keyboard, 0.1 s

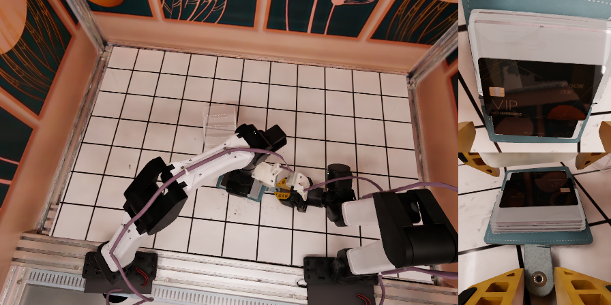R 159 852 204, -85 44 28, 32 3 95, 20. L 43 827 247, -7 100 2, -27 0 -96, 89. Camera 868, 1 93 36, 100 -1 0

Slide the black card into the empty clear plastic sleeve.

R> x2 L> d1 f1 q4 x5
